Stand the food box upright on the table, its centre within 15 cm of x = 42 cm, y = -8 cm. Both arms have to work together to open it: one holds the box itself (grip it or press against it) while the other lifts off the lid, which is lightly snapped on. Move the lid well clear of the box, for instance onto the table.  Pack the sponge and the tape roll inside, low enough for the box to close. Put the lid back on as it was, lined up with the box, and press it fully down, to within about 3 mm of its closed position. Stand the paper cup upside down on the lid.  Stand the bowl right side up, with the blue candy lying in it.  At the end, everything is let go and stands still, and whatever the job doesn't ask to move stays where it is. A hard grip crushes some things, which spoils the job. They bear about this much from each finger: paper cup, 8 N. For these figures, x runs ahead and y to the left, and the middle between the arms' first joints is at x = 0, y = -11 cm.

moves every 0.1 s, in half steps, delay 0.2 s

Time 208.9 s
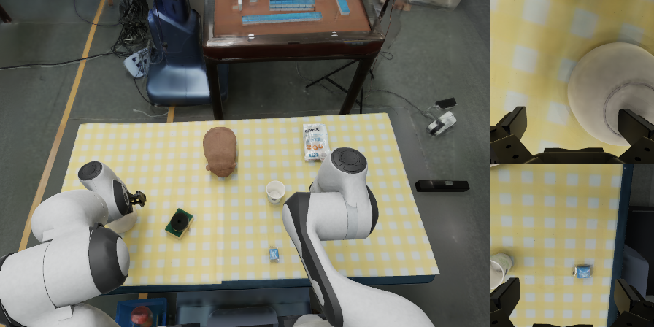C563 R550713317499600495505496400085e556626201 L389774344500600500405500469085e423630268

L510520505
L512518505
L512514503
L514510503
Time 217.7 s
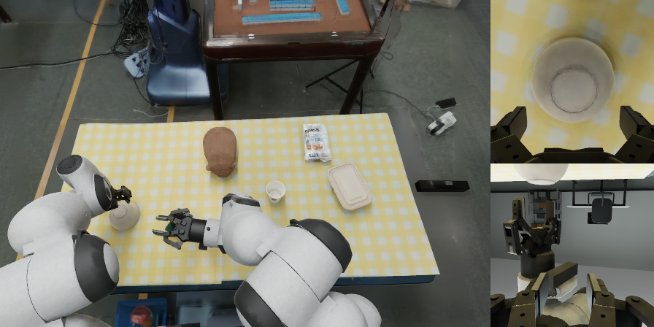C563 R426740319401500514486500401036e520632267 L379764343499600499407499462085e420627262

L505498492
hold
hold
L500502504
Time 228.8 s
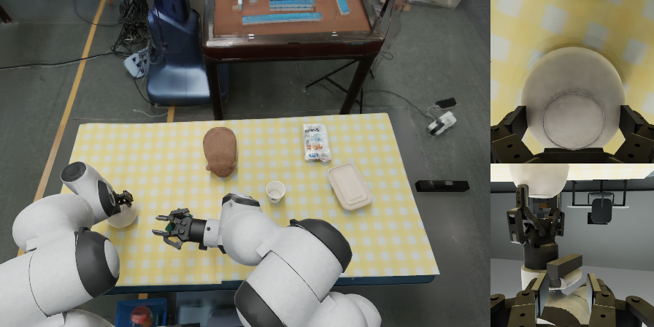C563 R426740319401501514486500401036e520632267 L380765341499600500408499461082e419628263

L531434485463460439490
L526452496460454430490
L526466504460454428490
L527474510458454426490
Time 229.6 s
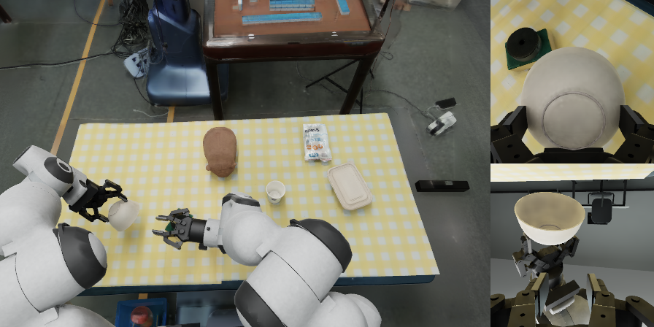C563 R426740319401501514486500401036e520632267 L389749333558578479441523423082e412632267

L534466521462454424490
L534462521463454422490
L534460521463454422490
L534456521465452423490
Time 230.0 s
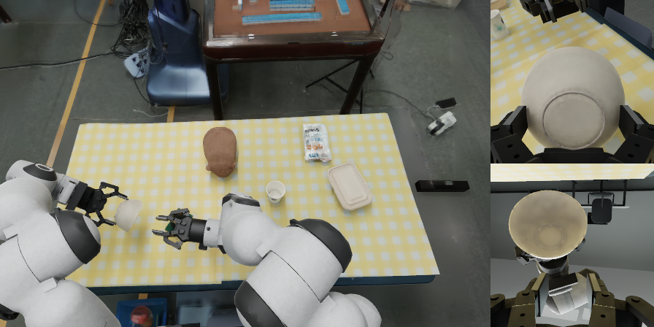C563 R426740319401501514486500401036e520632267 L395747332585549483470519407082e403640276

L530458523468456427490
L526456520472458431490
L518460520482468448490
L515462517491476461490
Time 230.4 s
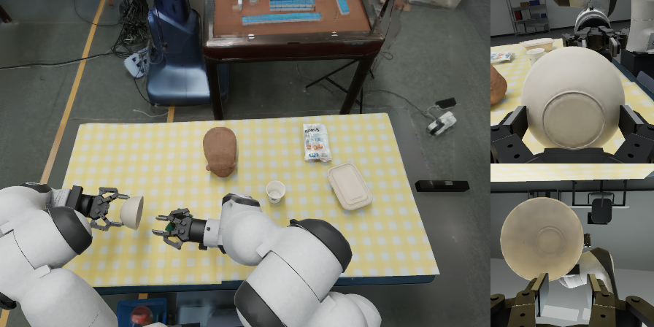C563 R426740319401501514486500401036e520632267 L399744332599517497496504400082e395647279

L508464519498486474490
L504462520504490482490
L502464522505494484490
L500464522507494487490
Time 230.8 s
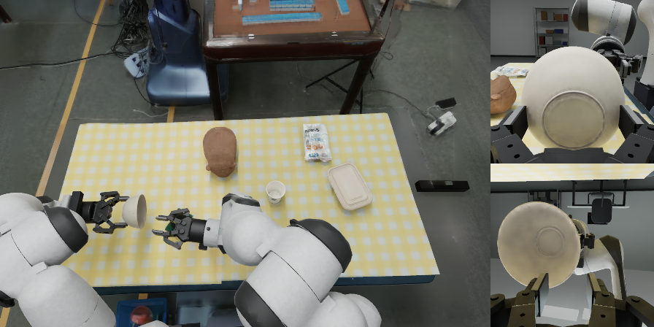C563 R426740319401501514486500401036e520632267 L401744332600506504504497400082e392650280

L500466520507494487490
L497474516507494491490
L495482512505496494490
L495490506
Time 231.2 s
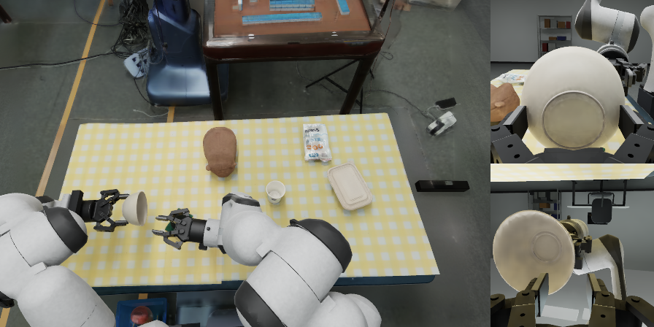C563 R426740319401501514486500401036e520632267 L402741333600501506506498400082e392650280

L496494504
hold
hold
hold
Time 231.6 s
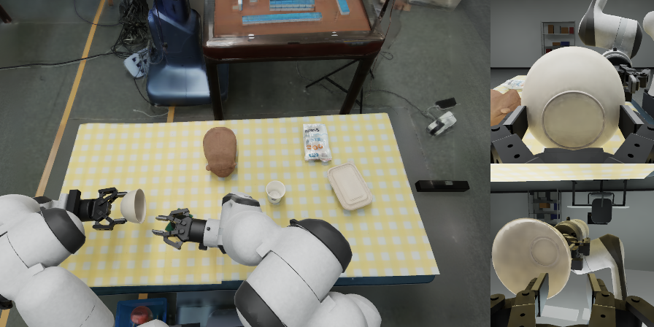C563 R426740319401501514486500401036e520632267 L401740334600500508508500400082e391650279

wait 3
R482500504
R461500507
R443502509
R429504510
R423506511
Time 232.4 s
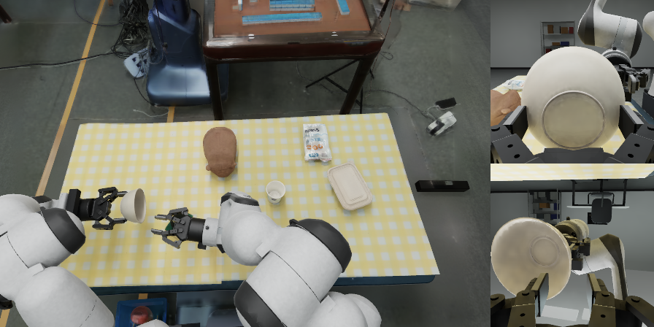C563 R424739320401501513487501401036e519633267 L401739334600500507507500400081e391650279

R423508513
R431510514
R438510515
R459510512
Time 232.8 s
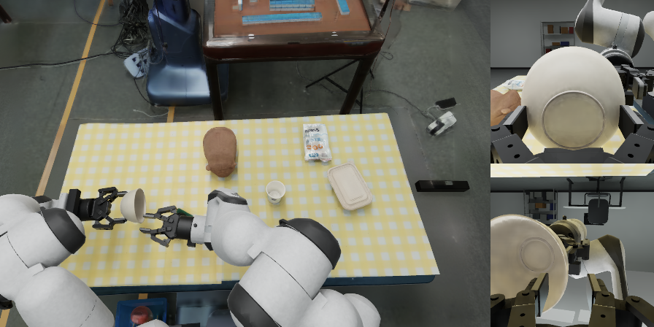C563 R415738320401501512488501401036e517634267 L401739334600500507507500400081e391650279

R475510512498506502500
R487508509498506502500
R491506507498506502500
R494504505498506502464
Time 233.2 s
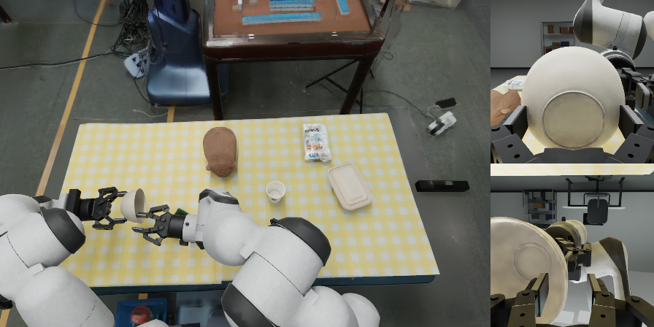C563 R409739321401501511489501401036e514636268 L401739334600500507507500400081e391650279

R494502505498506502464
R494502503498504502467
R496502502500502502477
R498502502500502500487
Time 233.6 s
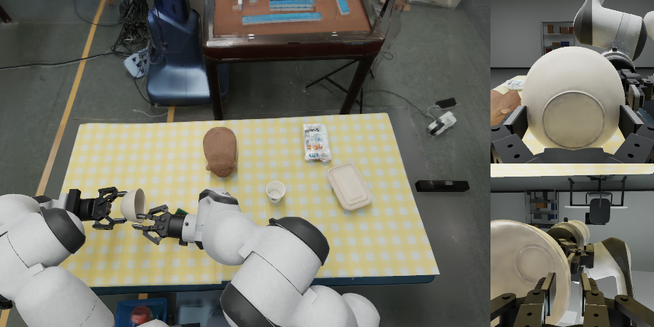C563 R409739322401501513487500401013e513637268 L401739334600500507507500400081e391650279

hold
L504500498500502500514
L504500498
L474496498
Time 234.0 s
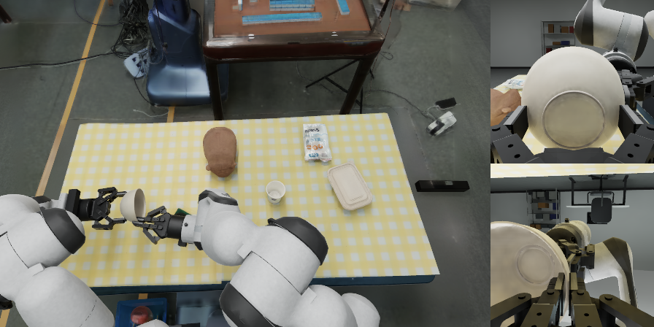C563 R408740322401500514486499401004e513637268 L401740334600500508508500400081e391650279

L442494495
R516506497509492491496 L410486498499502512500
R533512495516486483496 L386482498498502522500
R533520489533470463496 L379478504496502542500
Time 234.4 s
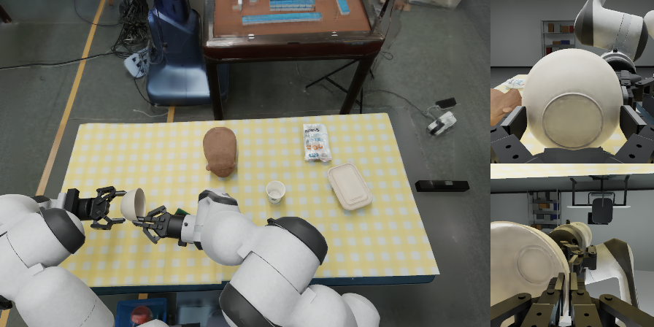C563 R408740322401501514486500401004e513637269 L397739335600502508508500400085e390650279

R527520486547456446496 L385472510495502558500
R516516483556448435496 L396468517496502572500
R504510482560444431496 L404462522495502582500
R496512478560442431496 L412460522495502584500
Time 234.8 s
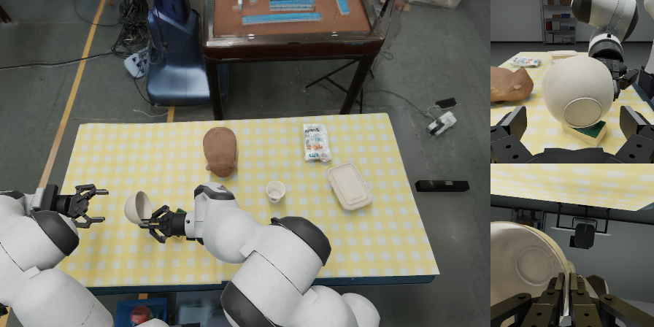C563 R412747322403524500505518402004e514636267 L380736335597525508508500400085e391647275

R496520476560444429496 L416460521493502582500
R498528480558444429496 L433470514494502566500
R501532484558446429496 L447482507496500550500
R503534490558448429496 L466498501497500530500
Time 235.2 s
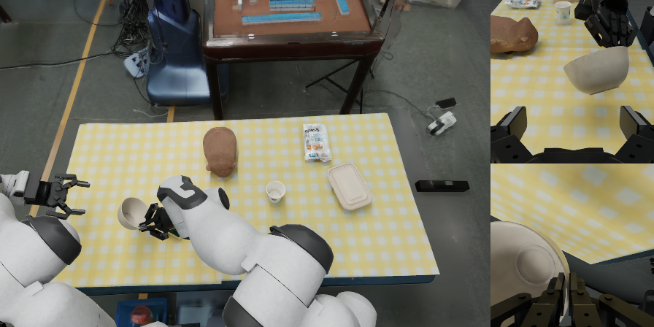C563 R411750318420559486543539418004e513634262 L368729339579561505507500400085e398638270

R504538496559448427496 L478510496497498516500
R506544501561450427496 L487516491497498508500
R505548506561450427496 L491516491497498506500
R505552508552460438496 L491514491
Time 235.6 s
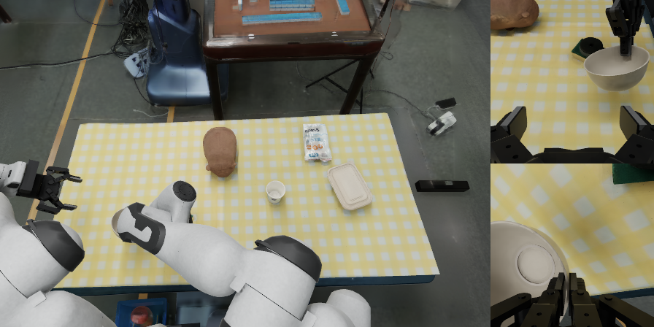C563 R410754315451587489577537448004e509635256 L365727340572569505507500400085e401635267

R505554512542470451496 L493514493
R507564517527482470496 L495510494
R510570521516492481496 L496506496
R514568525509498489496
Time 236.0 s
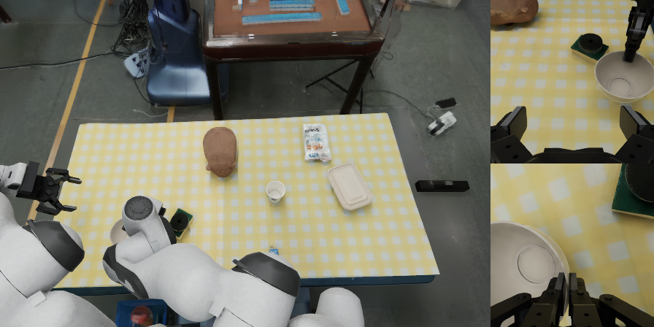C563 R409762312476597502593524472004e501639251 L364729340571570505507500400085e401635267

R514562527507500493496
R510540523505500494496
R507520517
R503504514
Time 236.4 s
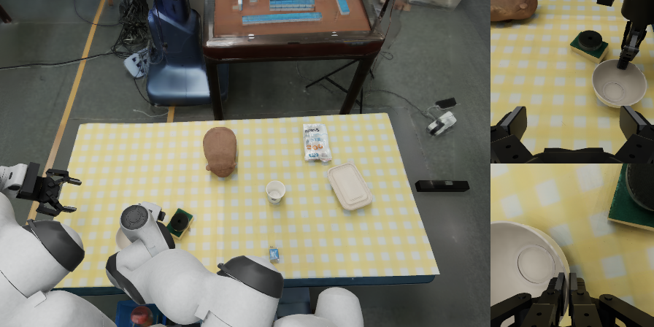C563 R410771313480598505594521473004e497643250 L363729339571571505507499400085e401635267

R503496512
R505496512
R507498511
R509498509
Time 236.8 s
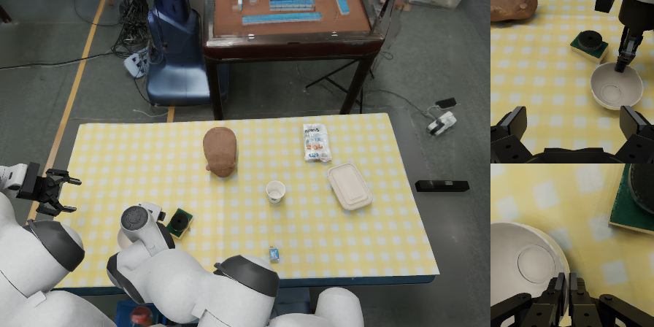C563 R410772314480598505594521473004e495645251 L363729339570571505507500400085e402635267

R507500507
R504498502
hold
R500498496
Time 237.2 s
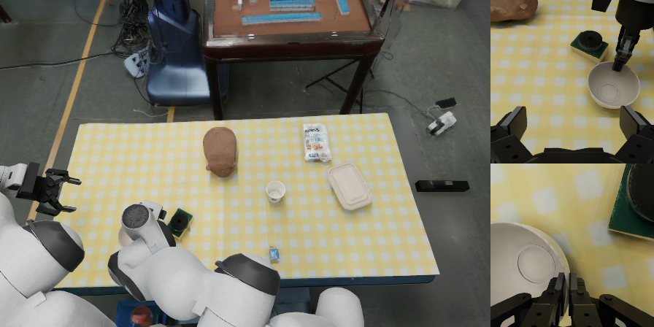C563 R411772316480598506594520473004e495645252 L363729339570571505507500400085e402634267

R500498496
hold
hold
hold
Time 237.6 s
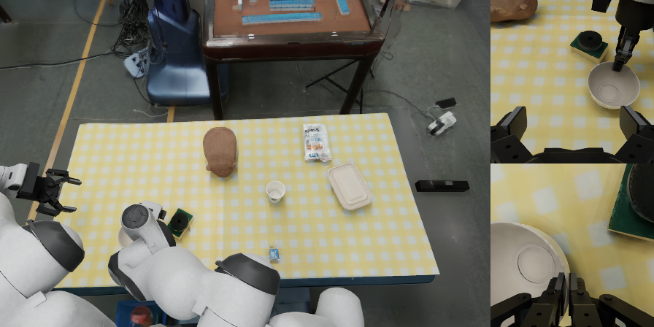C563 R411772315481598506594520474004e495645252 L363729339571571505507500400085e402634267

hold
hold
hold
hold
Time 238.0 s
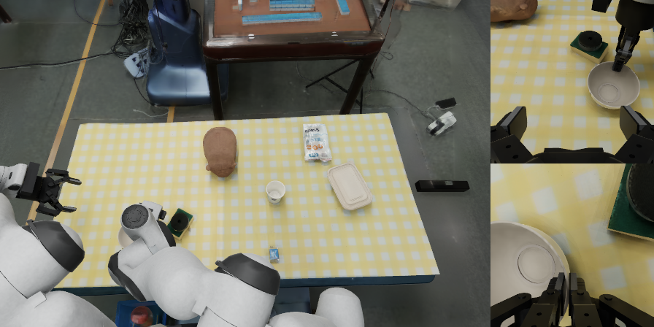C563 R410772315480598506594520473004e495645252 L363729339570571505507500400085e402634267

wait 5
R502508498
R502514498
R502514498500500500526
R502514498500500500526
R502512500500500500523
R502512502500500500514
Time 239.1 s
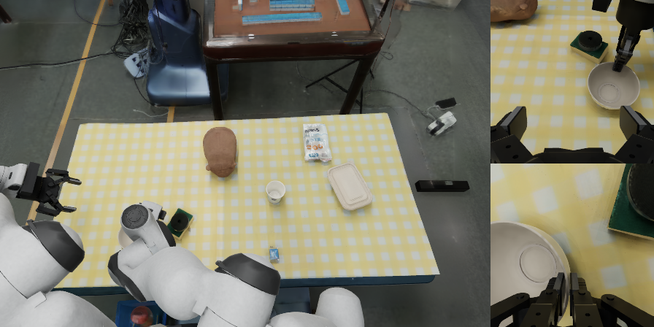C563 R410772315481598505594520473016e496645252 L363729339570571505507500400085e402634267

R508480501500500500505
R514446497
R538402497498504502500
R565366496494510503500
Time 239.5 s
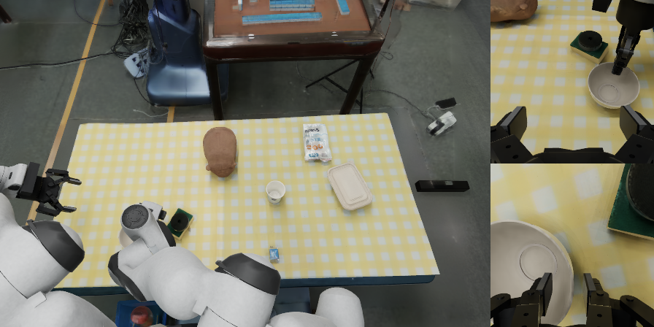C563 R410771316481598506594520473030e498643252 L363729339570571505507500400085e402634267

R617376494475534508500 L529500494
R659398494457556514500 L555500489
R693432495446570519500 L608502477
R707456498440578523500 L649500467
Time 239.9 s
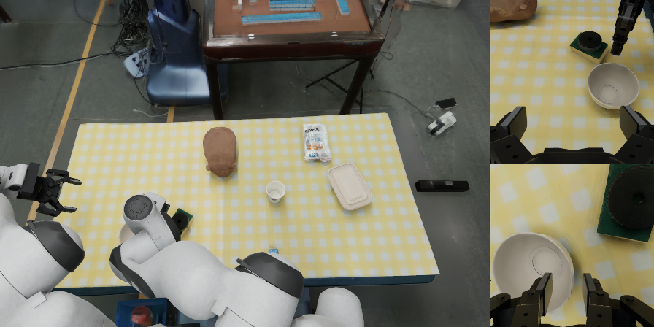C563 R420755319477597503589522460030e509634252 L365729339571571505507500400085e403633265

R707466496440580525500 L680498459
R699466493439580527500 L695494451
R688462490439580527500 L697494447
R680458489439580529500 L694492443
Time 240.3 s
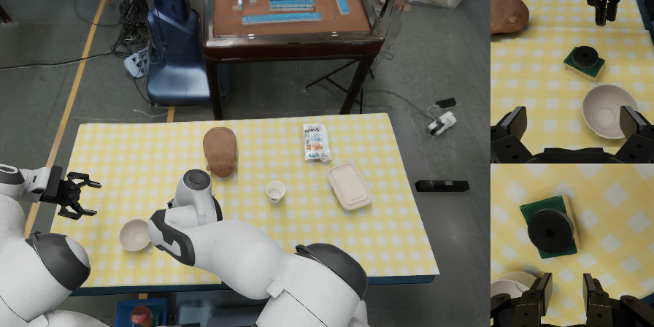C563 R451751323466593489562514423030e528625254 L387730336571570503506499400085e411626256

R673454493441580531500 L690494444
R671454497441582533500 L687496448504494500500
R669452499443582533500 L685498454504492500500
R666452502443582533500 L684502458504492498500
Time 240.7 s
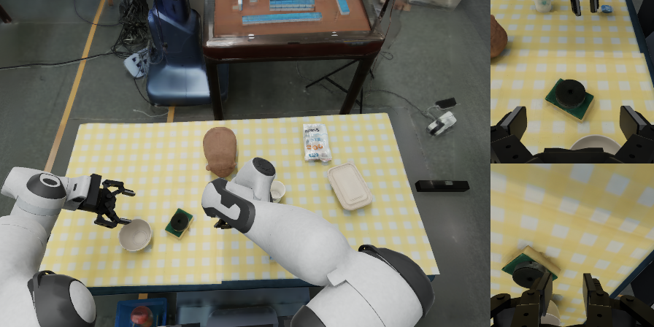C563 R481748326450585481525493403030e546621252 L416731328570571501503498400085e420620240

R662454506445584533500 L676506461508502503476
R660456510445584533500 L668508464511514507476
R662462510445584533500 L655510469519532516479
R664468512445582531500 L649512475524548522488
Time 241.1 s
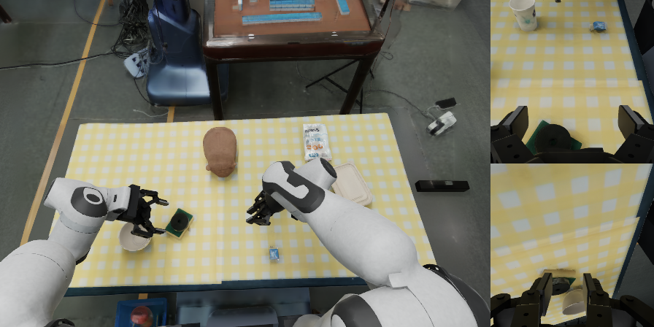C563 R509744328433573485485467407030e560620248 L443734321569573499499500400073e425619228

R665476514449582534500 L644514478530558527500
R667484517451580534500 L642518480532566529500
R669494517457580538500 L638526478532570529500
R673502523462580539500 L636530478531572531500
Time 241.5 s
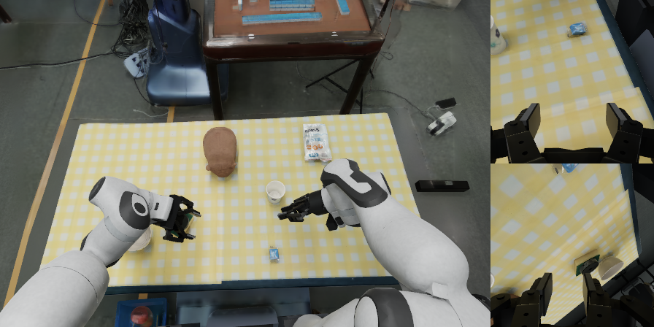C563 R537741329420560500456441432030e567620246 L465737315557582491471510405061e429619222

R680514528465578537500 L634536478529574531500
R688522530467578535500 L636540480527574530500
R692534531467576533500 L642544484525574530500
R696544529465574533500 L647544491526574528500
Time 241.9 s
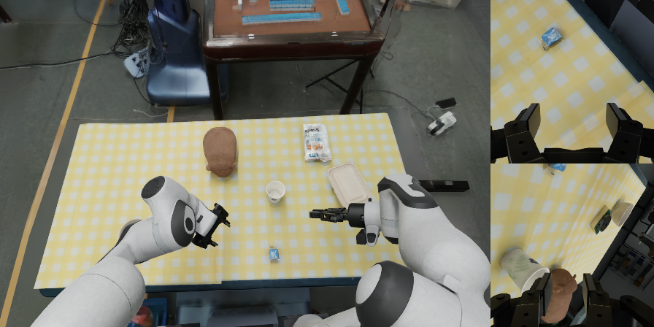C563 R562740329414544526449420467030e567622254 L485742309537592488437515424061e432619223

R698548527465572533500 L655546493524572528500
R698550527467572535500 L659546494522570528500
R686560528469574535500 L657552494519570530500
R676566527469576537500 L655558493520568528500
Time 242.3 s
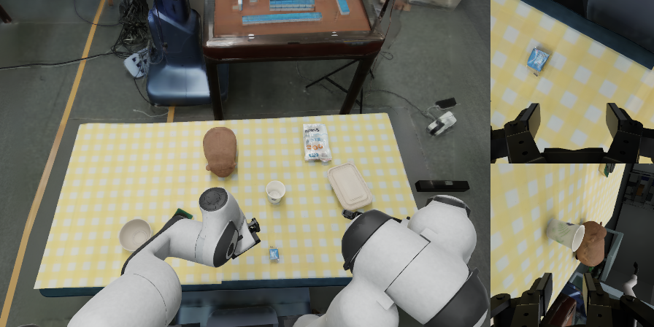C563 R591745330423537553458409502030e568629273 L503747304515599493410511458061e438619229

R630578525487580533500 L629580499512548519500
R590584526504584524500 L604602505503530510500
R546576522513572515500 L565602512496512504500
R519564514515558509500 L541592518492502501500
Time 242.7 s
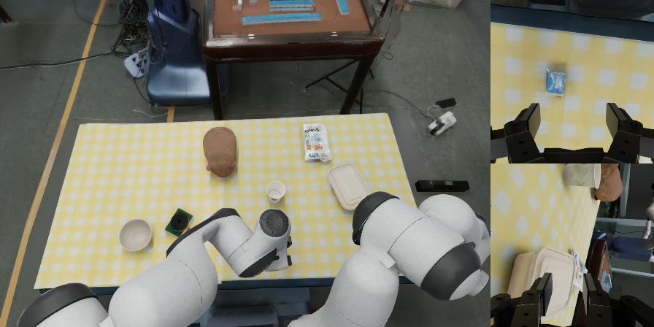C563 R613756332445533577480406526030e576638284 L521755301500600503401500489061e445622241

R509538509512536503500 L526564522494496499500
R513514511510520497500 L522536524496494498500
R519496512511510493500 L522516520496494498500
R523490514511506491500 L521506518
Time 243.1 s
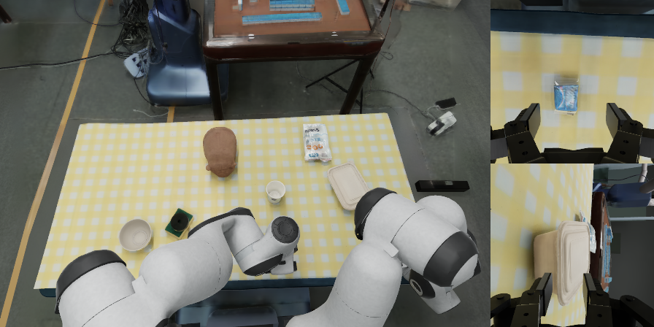C563 R612765331462529588494404528030e579643288 L523765301499600501400499492061e450625252

R521490514511506491500 L519504516
R521490514511506491500 L517506516
R515492511509504493500 L515508511
R509494507506502497500 L509510507
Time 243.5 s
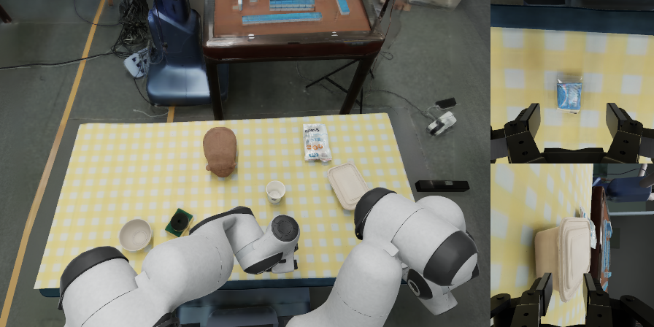C563 R614764332465527589492404526030e579643288 L524765302500600501400500491061e451626254

R504498504 L506508503
R502502502 L500504500
R500504500
R500506500 L496496498
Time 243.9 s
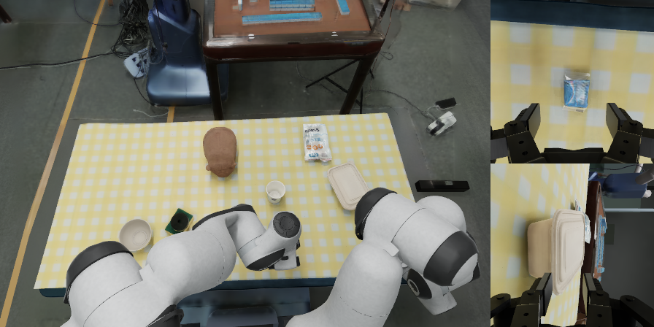C563 R615763333466525591491403523030e579643288 L526767303501600500401501489061e452627256

R500504500 L496494498
L496494498
L496494500
L496494500
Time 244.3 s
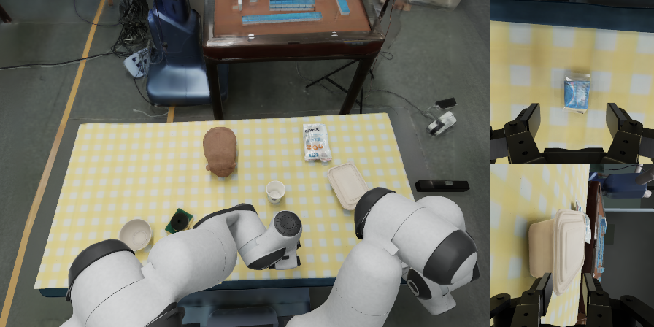C563 R615764333466525591491403524030e579643289 L526767303500600499401500489061e452628256

L496494500
L496494500
L496496500
L496496500
L496498498
L496500498
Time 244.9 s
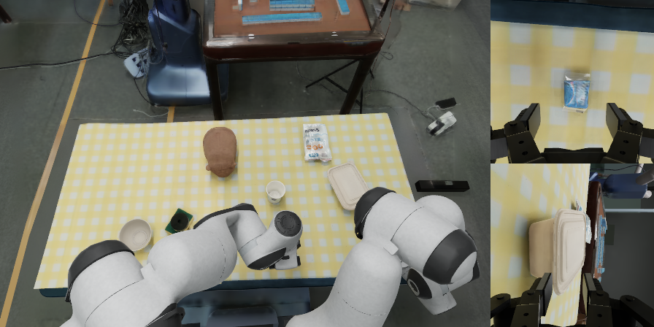C563 R615764333466525590491403524030e579644289 L526766303500600499401500489061e452627256

L496500498
L496502498
L496502498
R494510505 L496530500500508500500
R487522511 L496558504502514500500
R483532515498502500500 L497580506500514500500
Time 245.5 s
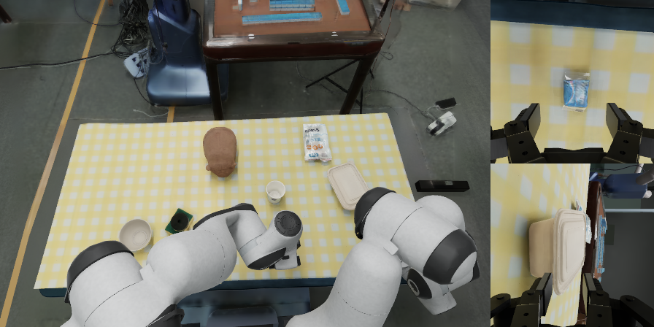C563 R615764333466525590491403524030e579644289 L526766303500600499401500490061e452628257

R482538519 L508598505500508496500
R483538517498504498500 L514590503499504494500
R487536513 L518574502499502494500
R493526507 L520554504
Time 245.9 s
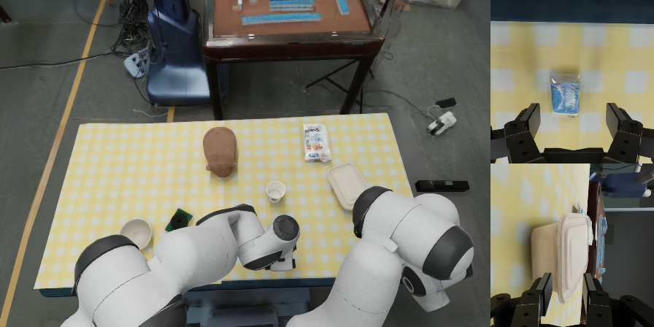C563 R612767335466525591493403524030e579645291 L523774303497600501400497495061e454630260

R500518504 L523538508
R501508512 L525524510
R498504522 L525518512
R493502530 L525516512
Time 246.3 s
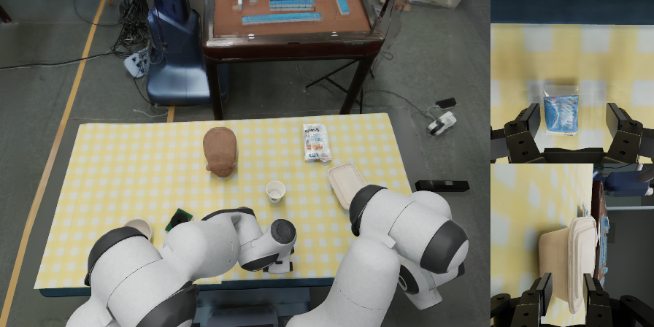C563 R611771337467525591494403524030e579648293 L522780302497600500400497496061e456633264

R491504535500500496500 L523516512
R489504537 L523518512501500494460
R489504537 L519516510498500496460
R489502535498502496500 L514514505498500498460
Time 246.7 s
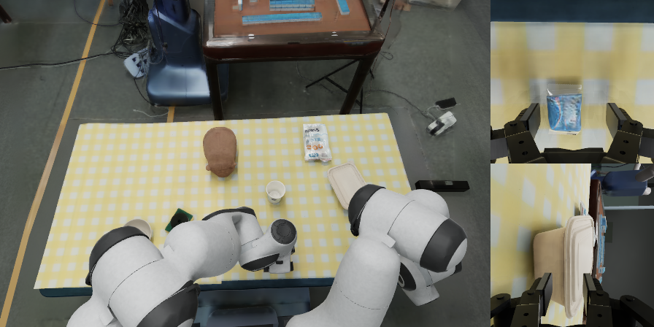C563 R609770341467523591494403522030e579648294 L524781303499600501400499496058e457633265

R491502531 L508510503498500498460
R494498524498502498470 L504504502500500500468
R496496518498500498470 L500498502500500500477
R499496512502502498474 L498466500500500500478
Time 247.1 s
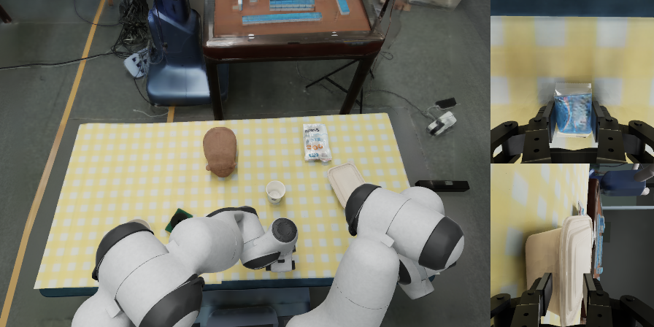C563 R608771345467522592493402521026e578648294 L526783304500600500400500496031e458635267

R499496510506502501484 L496432498500500500478
R499496508510502503492 L490380495
R499498506512500503492 L478334494
R502500502510500501493 L428328498500488504490
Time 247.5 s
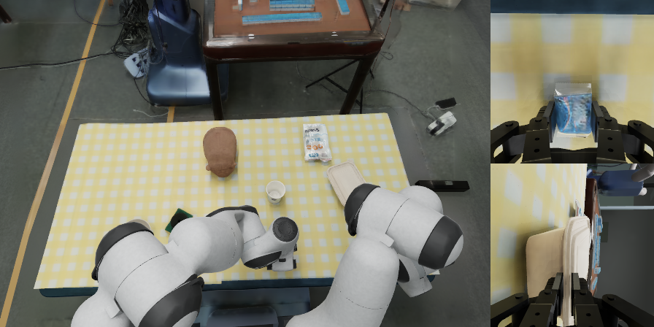C563 R607770347467520592494402519008e578649294 L528779304502600500400502495031e456633263

R504502502506500499493 L382340500501476506490
R504480502510500499493 L329394499501464506490
R504458504514500501493 L298442495499456506490
R502444504516502501493 L282478489497452506490
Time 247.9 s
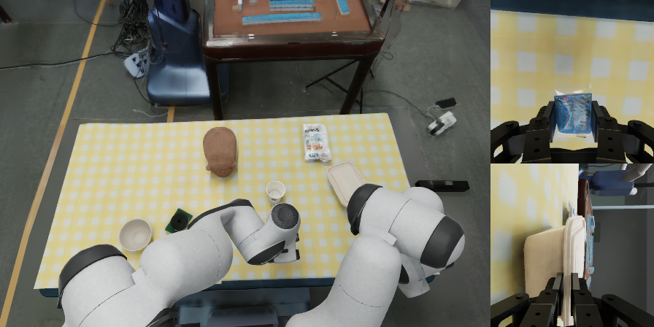C563 R607770347466515593497401515007e580650295 L521757308502600501401502484031e448625250

R502438502516502501493 L282496489498452504490
R500448500512500499493 L290498490498450502490
R496460498508500499493 L298494493500450500490
R494472495 L304492493502450498490
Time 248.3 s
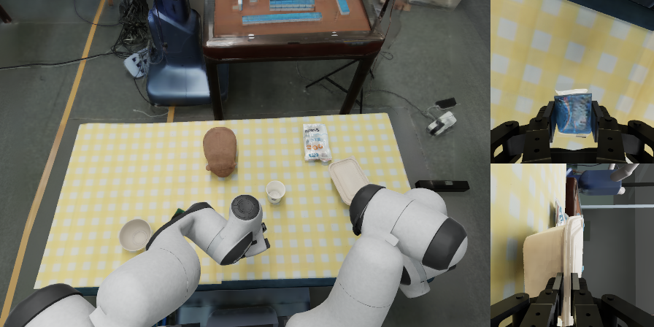C563 R608764348467508594499400508007e581650294 L492756311499600499409499459031e440620238

R491478493 L308492495504450498490
R491480493 L312492494504450498490
R491480493 L316494494504450498490
R491482493 L318496494504450498490
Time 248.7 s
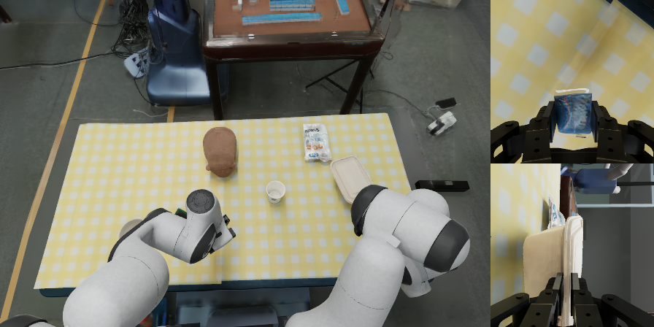C563 R609763348467507594499400507007e581649293 L465756314499600499423498436031e435619231

R493484493 L320496494502450498490
R497490494 L320498494502450500490
R498498496 L320498496502452500490
R500504498 L322500497502452502490
